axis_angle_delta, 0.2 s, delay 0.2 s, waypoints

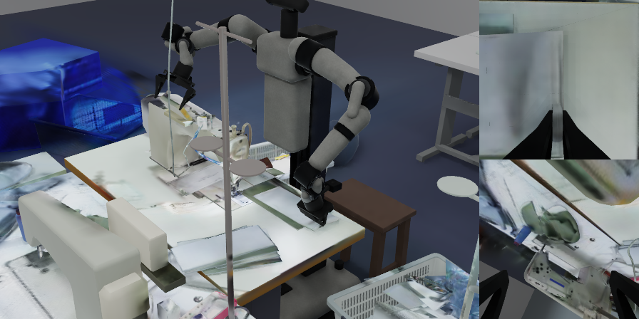R 395 -136 329, 56 2 -82, -53 78 -34, 89. L 172 387 27, -44 0 -90, -1 100 1, 8. Camera 1355 1468 1085, -55 -70 -47, -79 62 0

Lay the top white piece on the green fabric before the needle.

left position: -0.1 -4.7 -0.6; rotation: -0.88 -0.04 0.48 0.8; gripper: 0.0
